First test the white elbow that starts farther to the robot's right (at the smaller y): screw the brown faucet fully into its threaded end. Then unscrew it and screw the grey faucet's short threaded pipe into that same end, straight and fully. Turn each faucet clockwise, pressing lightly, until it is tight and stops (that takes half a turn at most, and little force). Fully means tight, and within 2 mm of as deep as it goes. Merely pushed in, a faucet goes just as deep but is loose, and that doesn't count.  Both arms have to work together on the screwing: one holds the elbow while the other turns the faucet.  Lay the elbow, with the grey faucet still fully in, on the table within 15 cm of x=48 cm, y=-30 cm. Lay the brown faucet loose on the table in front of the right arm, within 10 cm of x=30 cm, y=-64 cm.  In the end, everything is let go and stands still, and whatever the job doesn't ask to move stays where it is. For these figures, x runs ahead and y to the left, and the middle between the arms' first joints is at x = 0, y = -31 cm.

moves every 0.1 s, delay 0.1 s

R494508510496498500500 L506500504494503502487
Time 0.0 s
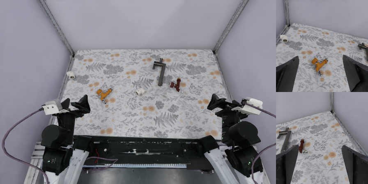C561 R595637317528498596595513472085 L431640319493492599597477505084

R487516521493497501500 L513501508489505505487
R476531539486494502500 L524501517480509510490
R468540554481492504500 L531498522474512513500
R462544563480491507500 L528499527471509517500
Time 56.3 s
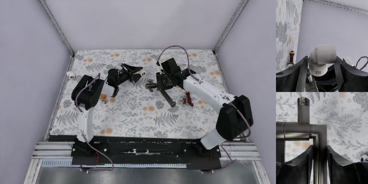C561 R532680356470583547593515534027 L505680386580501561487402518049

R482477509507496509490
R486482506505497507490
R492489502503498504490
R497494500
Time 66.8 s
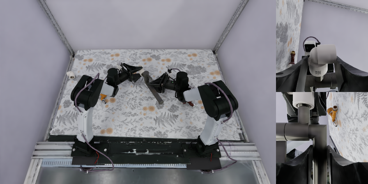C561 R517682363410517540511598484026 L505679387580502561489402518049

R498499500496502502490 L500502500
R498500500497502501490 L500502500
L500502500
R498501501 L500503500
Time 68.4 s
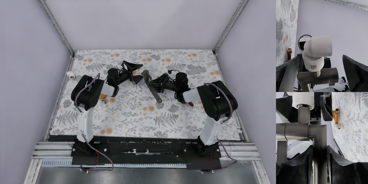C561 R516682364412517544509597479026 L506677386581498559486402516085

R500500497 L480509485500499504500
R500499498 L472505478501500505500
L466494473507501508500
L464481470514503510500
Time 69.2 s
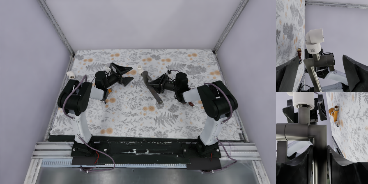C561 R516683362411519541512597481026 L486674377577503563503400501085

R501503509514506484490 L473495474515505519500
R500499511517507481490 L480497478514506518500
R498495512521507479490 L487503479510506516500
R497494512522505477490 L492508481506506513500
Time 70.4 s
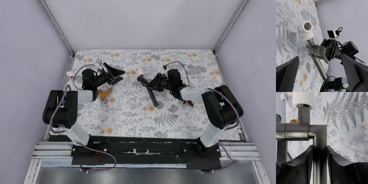C561 R516691367432548556566574516026 L476671372578508561525405480085

R503492512518500473490 L502503493
R503491512517499473490 L502500497
R503491512517498473490
R504492512517498473490
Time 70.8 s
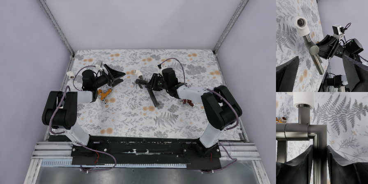C561 R515693368442557559580553528026 L477672370580509560525405481085

R504494512516497473490
R505497512515497473490
R505500512514497472490
R505504512513497473490
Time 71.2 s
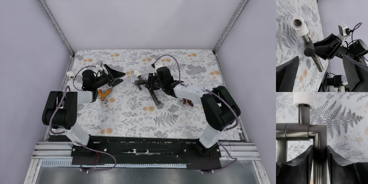C561 R515692370451560563587529539026 L477672370580510560525405482085

R505509511511497473490
R506518508508499478490
R506522508506500483490
R506518507505502488490
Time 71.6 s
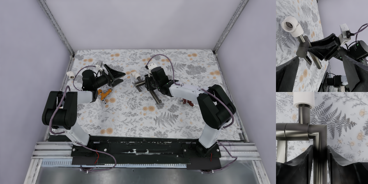C561 R515696371460565564588510546026 L477672370580510560525405482085

R505516507505503492490
R503512507506503496490
R501510507506503498490
R501510505505503498490
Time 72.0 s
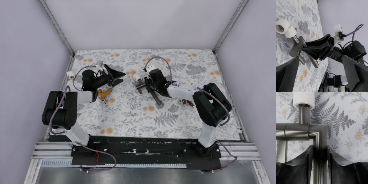C561 R515700372462566565589505546026 L477672370580510560525405482085

R502513502504503497490
R503515501503503497490
R504514500503503497490
R503514500503503497490
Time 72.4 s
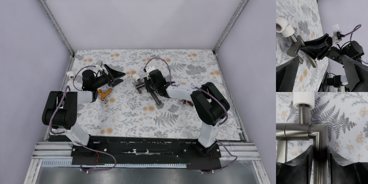C561 R515703373462565565589505546026 L477672370580510560525405482085

R504512500503503497490
R503511501503503498490
R503510501503503498490
R503509500503503497490
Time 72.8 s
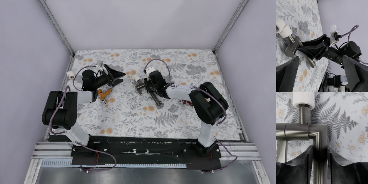C561 R515704373462565566589505546026 L477672370580510560525405482085

R504508500502503497490
R504507500502503497490
R504506500502503497490
R504506500502503497490
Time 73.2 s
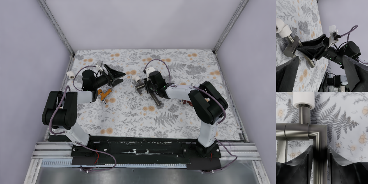C561 R515705373463565566589504546026 L477672370580510560525405482085

R504506499502503498490
R503505499502502498490
R502502500
R502502500
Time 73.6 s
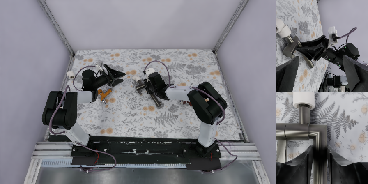C561 R515706373465564568589502545026 L477672370579510560525405482085

R502502500
R502502500
R501502499
R501501499
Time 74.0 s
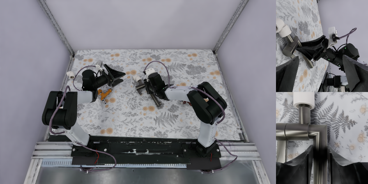C561 R516706373465564569590501544026 L477672370579509560525405481085

R501501499
R501502499
R501502499
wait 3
R501502499499500500525
R501501499499500500525
R501501499499500500524
R502503498
R502504497
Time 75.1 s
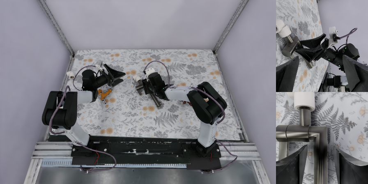C561 R515705373465563569590501544050 L477672370579509560525405481085

R502504497
R502503497
R503495496
R503487495
R504471492
R503453491
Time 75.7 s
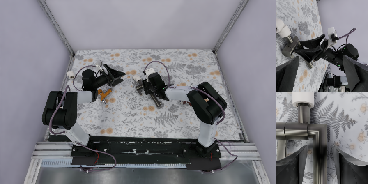C561 R517707372467566567590501544050 L477672370579509560525405481085

R504433490
R504422489503500503500
R503432488502500502500
R504448486
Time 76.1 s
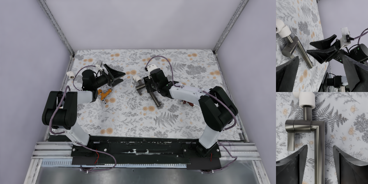C561 R518688369465564569590501544050 L477672370579509560525405481085

R503471488
R501486490
R498490494
R496487497
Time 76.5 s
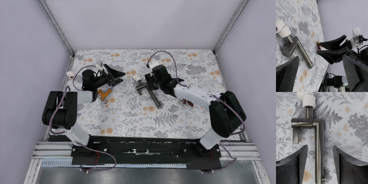C561 R521685366467566567590500544050 L477672370579509560525405481085

R494485499502500503500
R494484500502500503500
R494484501503500503500
R496485502503501503500
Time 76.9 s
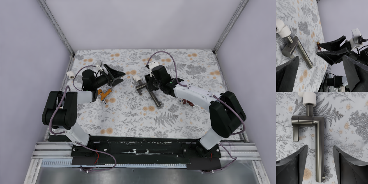C561 R519683366466566567589501545050 L477672370579509560525405481085

R498490502502501502500
R500496501
hold
R501503500
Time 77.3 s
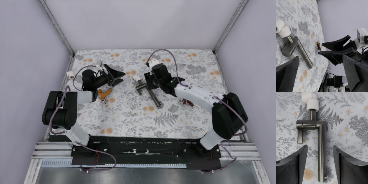C561 R519680366465564568590502544050 L477672370579509560525405481085

R501504500
R501503500
R501503500
R501503500
R500503500
R500503500
R500503500
R500503500
R500503500
R500503500
R501503500
R500503500
R500503500
R500503500
R500502500
R500502500
hold
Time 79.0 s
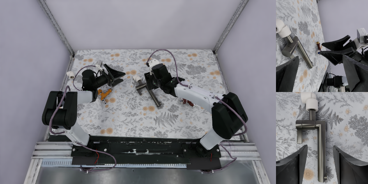C561 R519681366466564568590502544050 L477672370579509560525405481085

hold
hold
hold
hold
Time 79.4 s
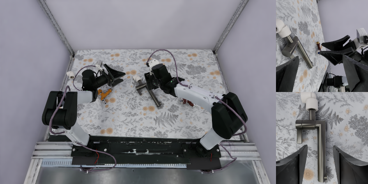C561 R519681366466564568590502544050 L477672370579509560525405481085

done
